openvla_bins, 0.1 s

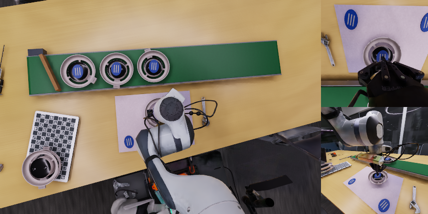R -1 25 847, -9 6 99, -99 8 -10, 0. Camera 893, 9 -6 -99

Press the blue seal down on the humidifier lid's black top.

129 125 122 131 126 128 94
